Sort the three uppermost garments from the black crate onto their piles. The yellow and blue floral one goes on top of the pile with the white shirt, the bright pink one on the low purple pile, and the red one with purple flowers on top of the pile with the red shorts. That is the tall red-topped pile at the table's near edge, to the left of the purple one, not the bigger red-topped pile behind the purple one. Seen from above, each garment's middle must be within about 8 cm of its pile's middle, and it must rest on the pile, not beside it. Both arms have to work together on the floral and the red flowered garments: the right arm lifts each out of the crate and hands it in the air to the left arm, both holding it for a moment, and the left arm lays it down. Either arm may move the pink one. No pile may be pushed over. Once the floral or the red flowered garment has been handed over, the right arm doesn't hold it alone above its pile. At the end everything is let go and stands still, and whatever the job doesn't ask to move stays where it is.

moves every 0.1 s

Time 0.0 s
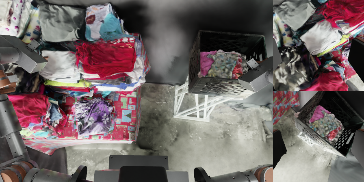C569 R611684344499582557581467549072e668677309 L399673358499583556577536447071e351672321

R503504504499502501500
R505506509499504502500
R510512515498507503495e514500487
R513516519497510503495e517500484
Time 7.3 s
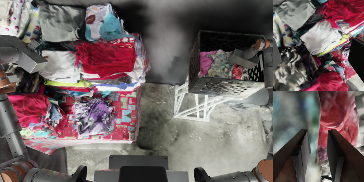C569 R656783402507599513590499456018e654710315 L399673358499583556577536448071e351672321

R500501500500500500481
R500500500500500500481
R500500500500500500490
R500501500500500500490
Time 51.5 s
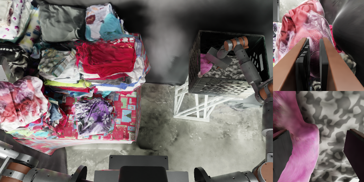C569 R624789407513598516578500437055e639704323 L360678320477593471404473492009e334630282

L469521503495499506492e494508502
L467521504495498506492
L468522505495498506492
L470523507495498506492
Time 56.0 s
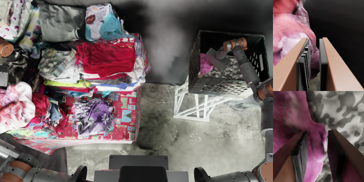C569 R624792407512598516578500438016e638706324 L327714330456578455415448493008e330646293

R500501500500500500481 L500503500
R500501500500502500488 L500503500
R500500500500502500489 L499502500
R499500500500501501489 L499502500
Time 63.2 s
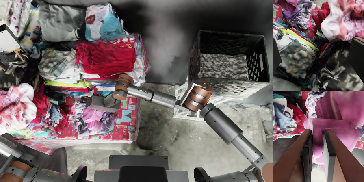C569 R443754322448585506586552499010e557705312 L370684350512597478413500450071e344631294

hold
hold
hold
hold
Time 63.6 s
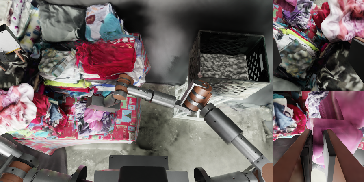C569 R443754322448585506586552499010e557705312 L370684350512597478413500450071e344631294

hold
hold
hold
hold
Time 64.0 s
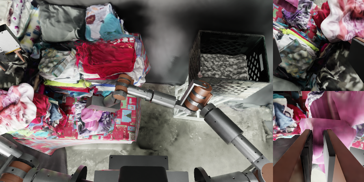C569 R443754322448585506586552499010e557705312 L370684350512597478413500450071e344631294

hold
hold
hold
hold
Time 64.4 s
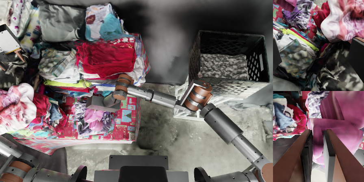C569 R443754322448585506586552499010e557705312 L370684350512597478413500450071e344631294

hold
hold
hold
hold
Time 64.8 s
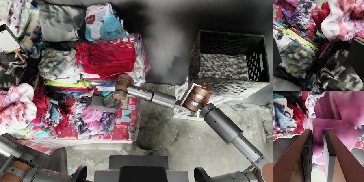C569 R443754322448585507586552499010e557705312 L370684350512597478413500450071e344631294

hold
hold
hold
hold
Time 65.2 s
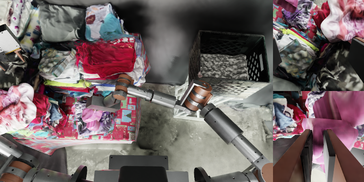C569 R443754322448585507586552499010e557705312 L370684350512597478413500450071e344631294

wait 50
R501511501
R502521500500500499490
R504526500499499498490
R503527500
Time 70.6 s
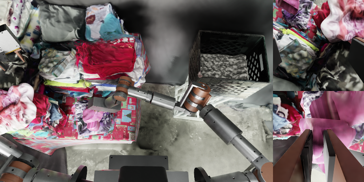C569 R444762323449586506586551499010e558709311 L370684350512597478413500450071e344631294

R504529500
R506530500500500498490
R508532500
R510532500500500498490
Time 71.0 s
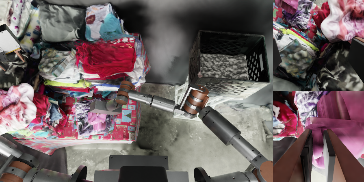C569 R444772322449586506586551501010e559714310 L370684350512597478413500450071e344631294

R511527499
R500500500500500500490
R500500500
R505499500
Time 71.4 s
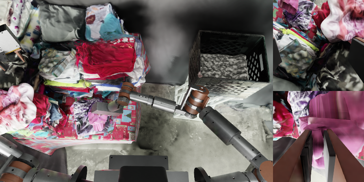C569 R446774321449586506586551501010e560716311 L370684350512597478413500450071e344631294

R507495500
R506491500
R504494501
R502499501
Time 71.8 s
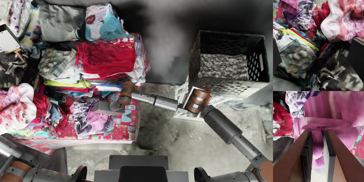C569 R448772322450586506587550501010e562715312 L370684350512597478413500450071e344631294

hold
hold
hold
hold
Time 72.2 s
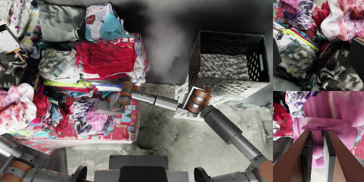C569 R448773322450586506587550501010e562715312 L370684350512597478413500450071e344631294

hold
hold
hold
hold
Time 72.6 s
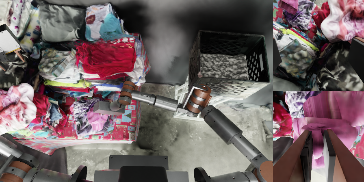C569 R448773322450586506587550501010e562715312 L370684350512597478413500450071e344631294

hold
hold
hold
hold
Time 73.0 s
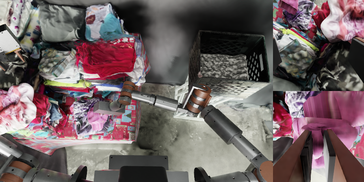C569 R448773322450586506587550501010e562715312 L370684350512597478413500450071e344631294

hold
hold
hold
hold
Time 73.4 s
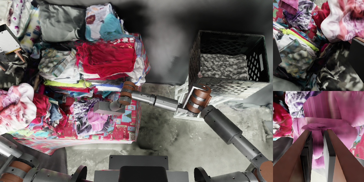C569 R448773322450587506587550501010e562715312 L370684350512597478413500450071e344631294

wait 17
R500500500500500500526
R500500500500500500526
R500500500500500500513
hold
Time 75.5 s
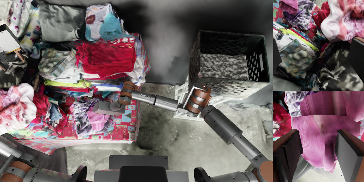C569 R448773322450587506587550501036e562715312 L370684350512597478413500450071e344631294

hold
hold
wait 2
R500494500500500500506
R501489500500500500506
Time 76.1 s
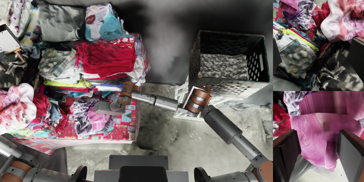C569 R449772321451587506587549500040e562715312 L370684350512597478413500450071e344631294

R502481500500500500507
R504475500500500500506
R508467502500500500509
R512461502500500500508
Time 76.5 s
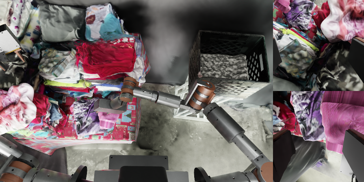C569 R452761321451587505587549500053e565709316 L370684350512597478413500450071e344631294

R519459503501500500511
R525459504501500500509
R532459506500500501511
R537459507500500501509
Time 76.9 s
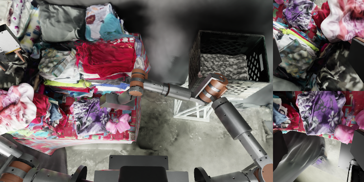C569 R464744322451587505587549500070e573702322 L370684350512597478413500450071e344631294

R534465507
R530470506
R523478504
R516484503
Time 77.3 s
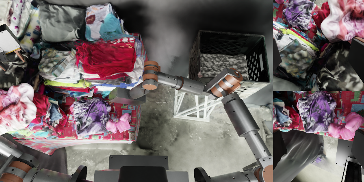C569 R475733324451587505587549500071e582697326 L370684350512597478413500450071e344631294

R508492502
R502498501
hold
hold
R501504500498502499500
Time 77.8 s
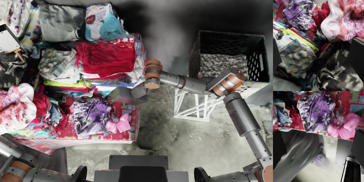C569 R476731324451587505587549500071e584697327 L370684350512597478413500450071e344631294

R501508499496503498500
R502514499493504497500
R502519499490505496500
R503524497487507495500
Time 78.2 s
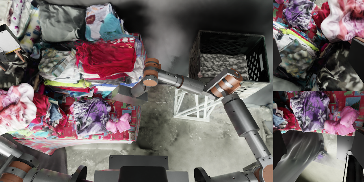C569 R478738324456590498589544487071e583700326 L370684350512597478413500450071e344631294

R503528496485508495500
R504534496482509494500
R504539496480510492500
R504540496481510493500
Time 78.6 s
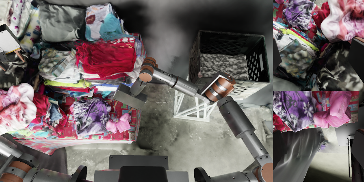C569 R480753323463591480589529465071e580708323 L370684350512597478413500450071e344631294

R503538495483509494500
R503537496486507495500
R502536497489506496500
R502533497492504496500
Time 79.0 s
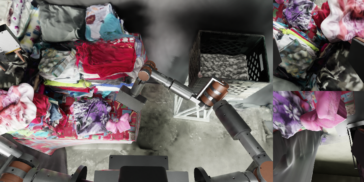C569 R481768321466588466586514452071e578716320 L370684350512597478413500450071e344631294

R501528497494503497500
R500522499497502499500
R501518499
R501513499
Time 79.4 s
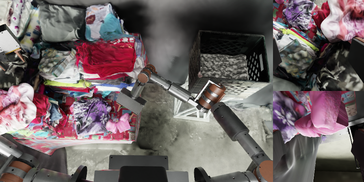C569 R481776321466587463585511449071e577720318 L370684350512597478413500450071e344631294

R500510500
R500505500
hold
hold
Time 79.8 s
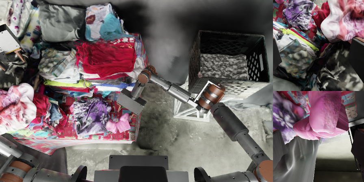C569 R481778321467587463585511449071e577721317 L370684350512597478413500450071e344631294

hold
R500501500
R500502500
R501502501
R501502501
R501502501
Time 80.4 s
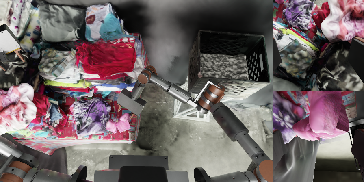C569 R481779321466587463585511449071e577721317 L370684350512597478413500450071e344631294

R501502501
R501502501
R501502501
R501502501
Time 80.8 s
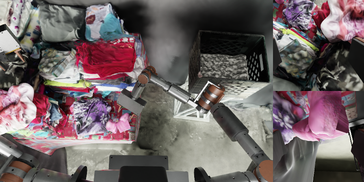C569 R481779321466587463585511449071e577721317 L370684350512597478413500450071e344631294

R501502501
R501502501
R501503501
R501503501
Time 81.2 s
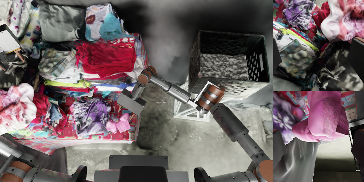C569 R481780321466587463585511449071e577722317 L370684350512597478413500450071e344631294

R502502501499500500500
hold
R500502501
R500503500
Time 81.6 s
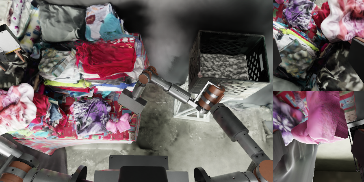C569 R482781322467586462585511449071e577722317 L370684350512597478413500450071e344631294

R500503500
R500503500
R500502500
R500502500
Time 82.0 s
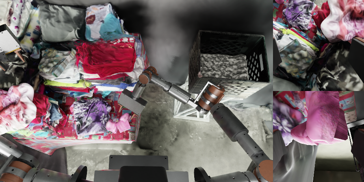C569 R482782322467586462585511449071e577722317 L370684350512597478413500450071e344631294

R500502500
R500503500
R500503500
R500503500
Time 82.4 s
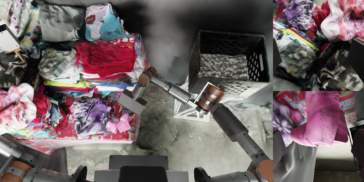C569 R482783322466586462585511449071e577723317 L370684350512597478413500450071e344631294

R500502500
R500502500
R500503500
R500503500
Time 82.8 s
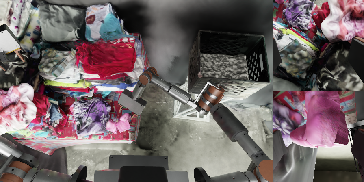C569 R482784322466586462585511449071e577723316 L370684350512597478413500450071e344631294

hold
R500502500
R500502500
R500503500
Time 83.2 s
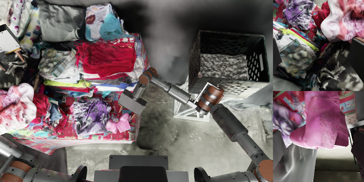C569 R482785322466586462585511449071e577723316 L370684350512597478413500450071e344631294

R500503500
R500502499
R500502500
R500503500
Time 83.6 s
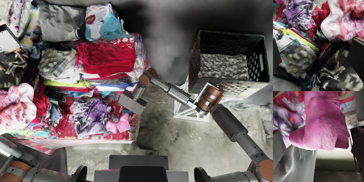C569 R482786322466586462585511449071e577724316 L370684350512597478413500450071e344631294

R500503500
R500502500
R500502500
R500503500
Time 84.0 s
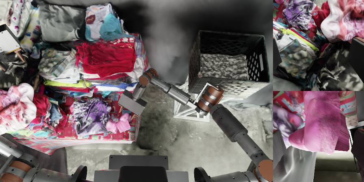C569 R482787322466586462585511449071e577724316 L370684350512597478413500450071e344631294

R500503500
R500502500
R500502500
R500503500
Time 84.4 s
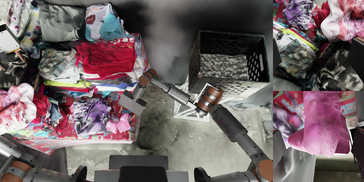C569 R482788322466586462585511449071e577724316 L370684350512597478413500450071e344631294

R500502499
R500502500
R500502500
R500502500
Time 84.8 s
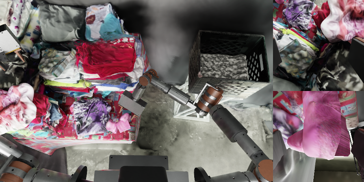C569 R482789322466586462585511449071e577725315 L370684350512597478413500450071e344631294

R500503500
R500503500
R500502500
R500502500
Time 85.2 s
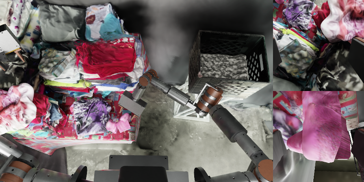C569 R482790322466586462585511449071e576725315 L370684350512597478413500450071e344631294

R500503500
R500503500
R500502500
R500502500
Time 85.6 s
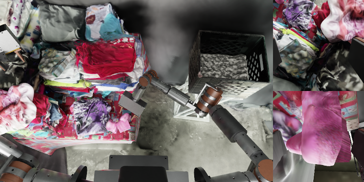C569 R482791322466586462585511449071e576726315 L370684350512597478413500450071e344631294

R500503500
R500503499
R500502499
hold
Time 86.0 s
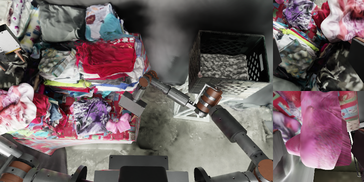C569 R483792322466586462585511449071e576726315 L370684350512597478413500450071e344631294

hold
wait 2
R500501500500499500460
R500501501501499501460
R500500500501500501460
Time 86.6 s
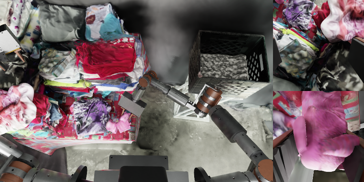C569 R482792322466586463586512450040e576726315 L370684350512597478413500450071e344631294

R501500500500500500460
R500500500500500500460
R499500500500500500460
hold
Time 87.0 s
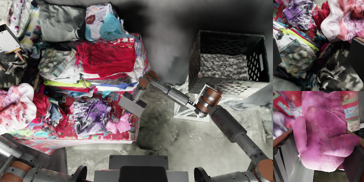C569 R482792322466586463585511449040e576726315 L370684350512597478413500450071e344631294

hold
hold
hold
R500496500500501500490
R500492500500502500490
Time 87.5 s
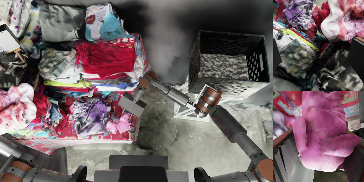C569 R482791321466586463585511449040e577726315 L370684350512597478413500450071e344631294

R500487500500504500490
R500483501500506500490
R500478501500508500490
R499475501501509500490
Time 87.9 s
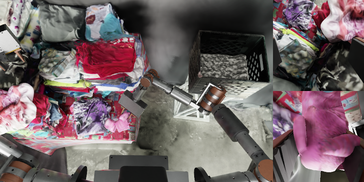C569 R482784321463587466579511440040e581725317 L370684350512597478413500450071e344631294

R496471501501510500490
R494469501500512500490
R489471501500513501490
R484475501501513501490
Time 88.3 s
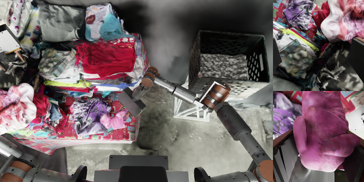C569 R478772321457587474566511426040e582722319 L370684350512597478413500450071e344631294

R479480499501513500490
R475483499500513500490
R470488498500512500490
R467492498500512500490
